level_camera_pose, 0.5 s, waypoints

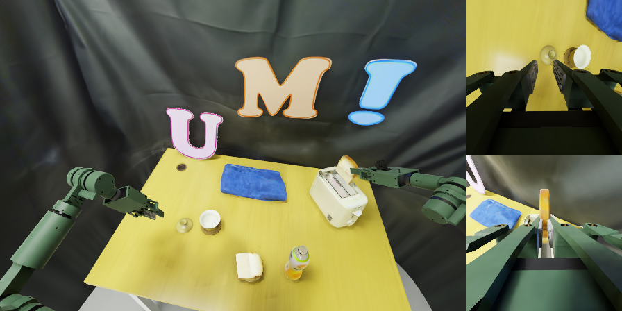R 497 661 617, -24 62 75, 95 1 30, 8. L -298 765 476, 34 91 23, 93 -36 7, 28. Base. Camera 923, 0 68 73, 100 0 0
R624665404476562575595501530008 L426691369534591523593464507028 B500500500

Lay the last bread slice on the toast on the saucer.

R588661377459557571587548512009
